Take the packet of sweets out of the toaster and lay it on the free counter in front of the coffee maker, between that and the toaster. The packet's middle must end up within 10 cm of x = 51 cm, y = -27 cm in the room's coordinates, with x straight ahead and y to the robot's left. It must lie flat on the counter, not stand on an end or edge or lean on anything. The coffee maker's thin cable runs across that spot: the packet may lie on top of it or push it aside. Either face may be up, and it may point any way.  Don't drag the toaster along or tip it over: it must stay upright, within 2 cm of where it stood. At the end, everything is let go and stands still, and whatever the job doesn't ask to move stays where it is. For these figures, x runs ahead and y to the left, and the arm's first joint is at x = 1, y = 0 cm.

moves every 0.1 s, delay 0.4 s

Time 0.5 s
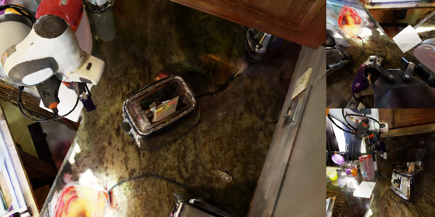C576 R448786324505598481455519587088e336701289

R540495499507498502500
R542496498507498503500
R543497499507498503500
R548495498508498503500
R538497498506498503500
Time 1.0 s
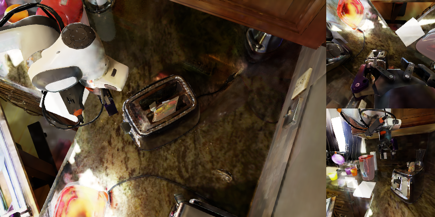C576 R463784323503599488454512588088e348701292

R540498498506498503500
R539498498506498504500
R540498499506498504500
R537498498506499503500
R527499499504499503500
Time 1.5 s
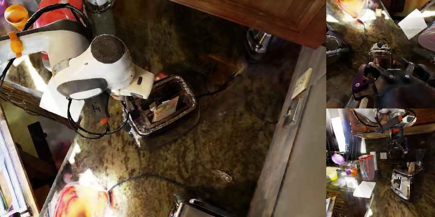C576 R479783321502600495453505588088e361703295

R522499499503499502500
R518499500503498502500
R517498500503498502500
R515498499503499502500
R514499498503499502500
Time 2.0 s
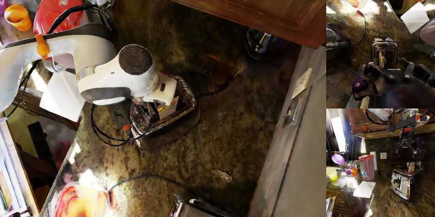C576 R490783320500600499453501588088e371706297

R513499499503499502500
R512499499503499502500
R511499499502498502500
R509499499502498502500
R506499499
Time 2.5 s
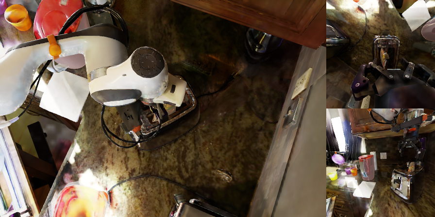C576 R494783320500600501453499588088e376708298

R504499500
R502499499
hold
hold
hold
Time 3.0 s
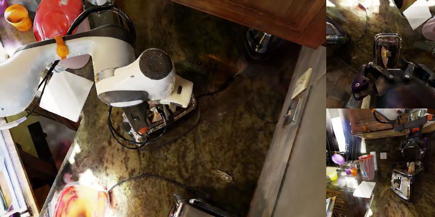C576 R497783320499600501452498588088e379710299

hold
hold
hold
hold
hold
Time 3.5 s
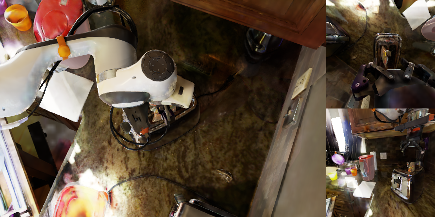C576 R498783320498600503451497587088e380710299

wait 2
R509506505501501500493
R518512509501501500493
R521523510501501500475
R522531509501501500480
R517533507501501500472
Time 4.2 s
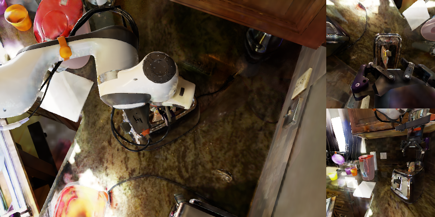C576 R498783320498600503451496587086e381711299

R513531505501501499481
R509523504501501498487
R506516503500501498495
R504508502500501497460
R502504501500501497460
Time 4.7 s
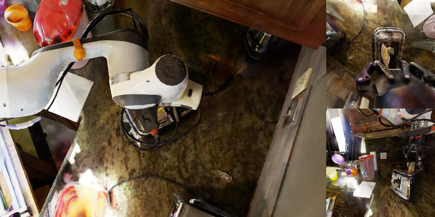C576 R503794323495600505452494588050e387715300

R501502501500501497460
R500502501500500498467
R500502501500500498476
R500502501500500498485
R500502501500500498488
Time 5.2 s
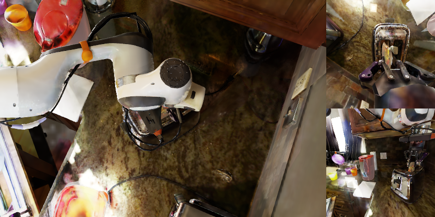C576 R504797323495600505452494588024e389716301

R499502501500500498488
R499502501500500498488
R499502501
R499502501
R499502501
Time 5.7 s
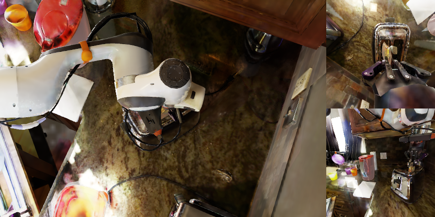C576 R505797323497600505452494588012e388716301

R499502501
R499493501
R500484501
R500465500
R500446499
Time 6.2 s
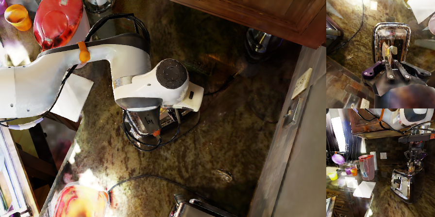C576 R504797323498600505452495588012e387715301

R498429497
R497420496
R498423495
R499431495499502503490
R500454495499502503490
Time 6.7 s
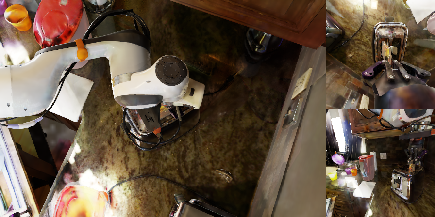C576 R505785324499600506451495587012e387715300

R502475496499502503490
R503491497499502503490
R502498498499502503490
R501498498499502503490
R500495498499502503490
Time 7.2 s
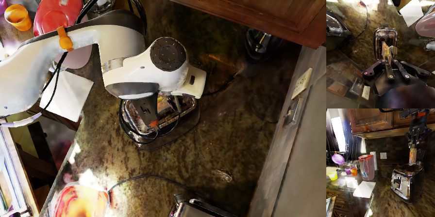C576 R504765323500600506451495587012e387715300

R500492498
R501491499
R501491500
R501494501
R500497501
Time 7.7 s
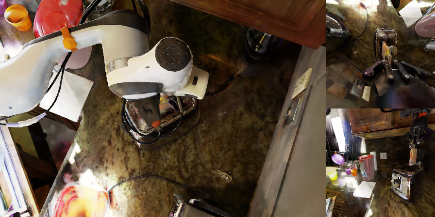C576 R504767322497600505452494587012e389717300

hold
hold
R499502499
hold
hold
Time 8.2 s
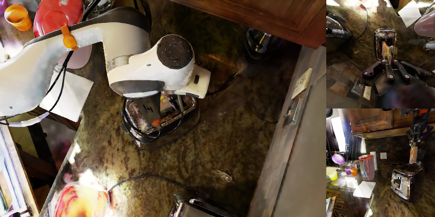C576 R505764323497600505452494588012e390717300

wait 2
R490499487496498496490
R481497476492496493490
R478496475492496493490
R469496472491493491490
R464498469489492489490
R461501466488491489490
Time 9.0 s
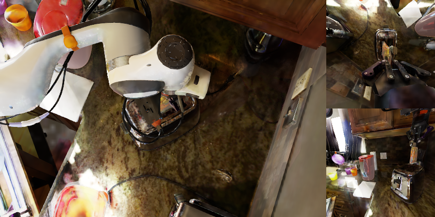C576 R505765320499600502453498588012e387716300

R457506465487490488490
R456510464487489487490
R460512468488489488490
R460517469488489488490
R461520469487488487490
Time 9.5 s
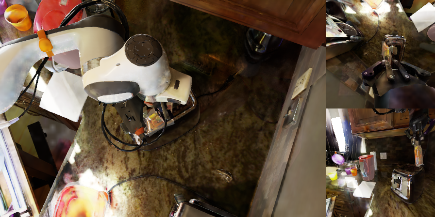C576 R496763307512598486449518584012e369706296

R466519474488490488490
R467523476488490487490
R469527475488491486490
R473525478490492487490
R474530480490492488490
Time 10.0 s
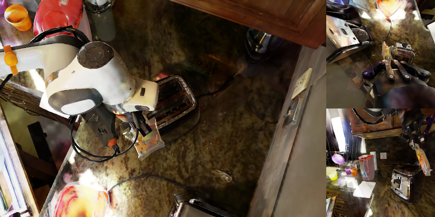C576 R486768295526593473444537574012e352701292

R476533481489492487490
R478533483489492487490
R480537485490492488490
R482539487490492488490
R484540488490492488490
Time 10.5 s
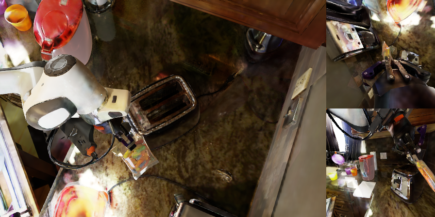C576 R478780286542581460444558559012e338701289

R487529493494494491490
R489530495494495492490
R493531496494495492490
R495538496493494491490
R497533498495496493490
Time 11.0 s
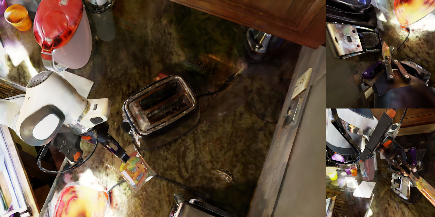C576 R473795281555570454448572546012e334701291

R499536499497497495490
R501537500498497496490
R502542498497497496490
R502531497498499497490
R502533497
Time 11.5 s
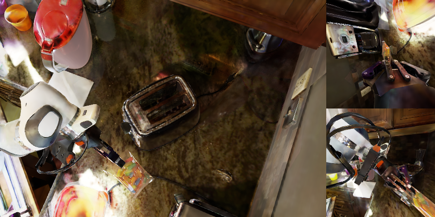C576 R470808279564559451453580536012e339701293

R504535498
R505528499
R506528500
R508526501
R509520502
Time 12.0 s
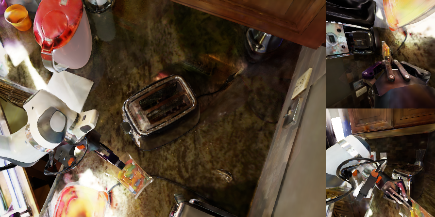C576 R469822279566557451454582534012e350701293

R509515502
R508509502499499498514
R508505502499499498510
R506504503499499498526
R505505503499499499518
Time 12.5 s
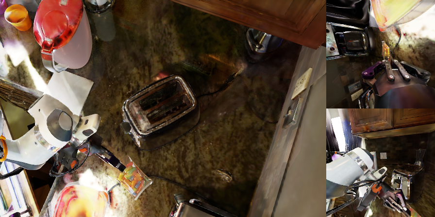C576 R469832278565557451454582534012e359702293

R503506503499499499529
R502506504500499499520
R496504509500499498513
R490502513
R479499520
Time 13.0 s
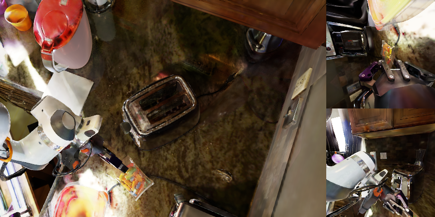C576 R470835278566557451454582534041e362703293

R469496524
R467480522499501499514
R468465518499501498514
R476444511498501498531
R481430505498500499523
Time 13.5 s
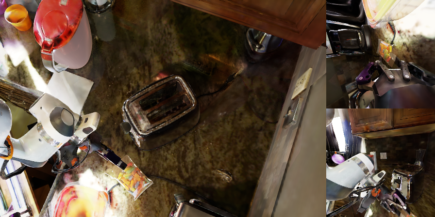C576 R466838284567557452453582533054e361703294

R485443502498499499520
R487462501499499500513
R487482500500499501505
R489496500
R492500501
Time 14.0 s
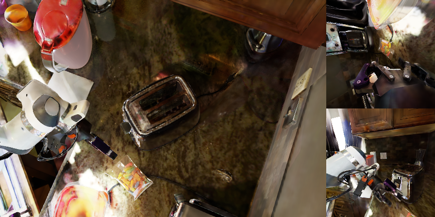C576 R461823289567556450456583534083e347701295

R494501501
R495499501
R497497501
R498497500
R499498500
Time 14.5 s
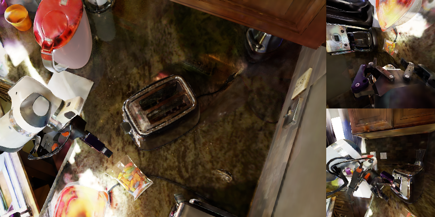C576 R458819289567555450456583533088e337701295

hold
hold
hold
hold
hold
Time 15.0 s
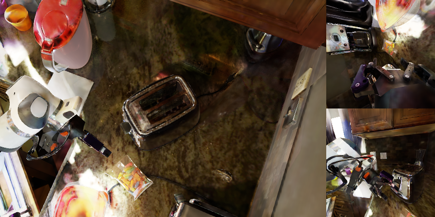C576 R457818289567556451455583533088e335701295

hold
hold
hold
hold
hold
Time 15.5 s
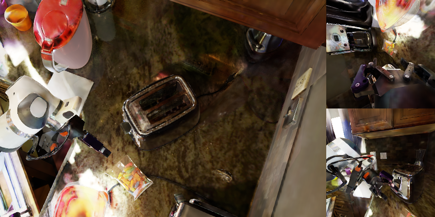C576 R457818289567556451455583533088e335701294

hold
hold
hold
hold
hold
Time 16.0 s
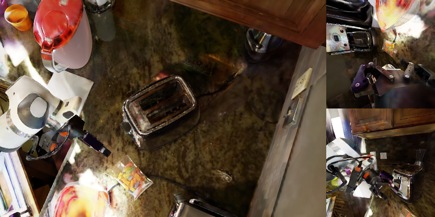C576 R457818289567556451455583533088e335701294

done
